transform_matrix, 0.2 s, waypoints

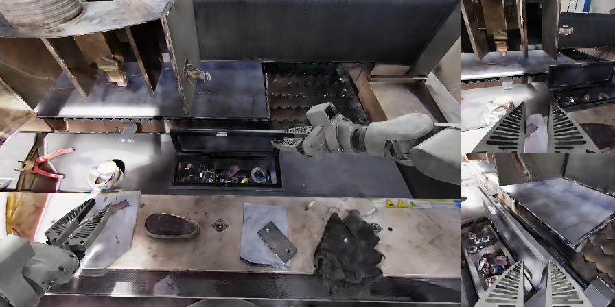R 730 -179 78, 52 57 -63, 77 -64 5, 40. L 478 285 121, 92 -21 -34, -22 -98 0, 39. Camera 279 -31 616, 59 1 -81, 2 -100 0
right matrix: 0.373 0.770 0.518 0.730 0.516 -0.636 0.573 -0.179 0.771 0.053 -0.635 0.078; gripper: 0.040
left matrix: 0.336 -0.222 0.915 0.478 -0.076 -0.975 -0.208 0.285 0.939 0.000 -0.344 0.121; gripper: 0.039

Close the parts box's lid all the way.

right matrix: 0.334 0.790 0.514 0.725 0.539 -0.607 0.583 -0.177 0.773 0.082 -0.629 0.079; gripper: 0.045
left matrix: 0.336 -0.222 0.915 0.478 -0.076 -0.975 -0.209 0.285 0.939 0.000 -0.344 0.121
